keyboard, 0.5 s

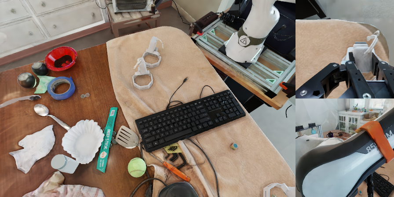R 452 513 -34, 31 91 26, 41 12 -91, 28. Camera 638, 1 88 47, 100 -1 0

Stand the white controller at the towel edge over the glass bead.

> f15 x28
